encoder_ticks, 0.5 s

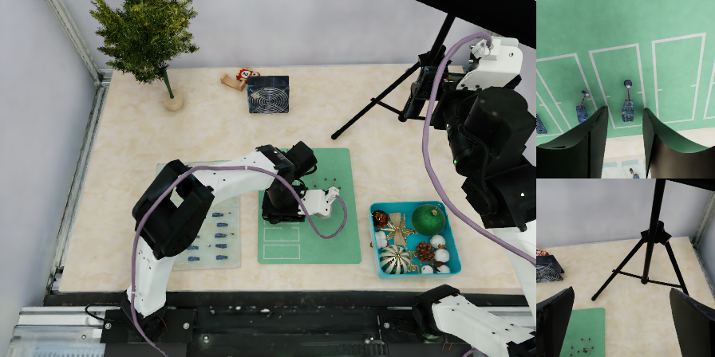R joints 21 56 78 -28 24 4, 315 -265 424, 99 -7 -11, -8 -100 -4, 86. L joints -48 118 84 -49 9 50, 264 17 21, -4 -20 -98, -99 15 1, 34. Camera -155 16 959, 49 2 -87, 0 -100 -2
2282,2688,2937,1734,2325,2097,86,1503,3393,3006,1495,2148,2620,34

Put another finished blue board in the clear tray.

2282,2688,2937,1734,2325,2097,86,1501,3396,3001,1503,2146,2619,34
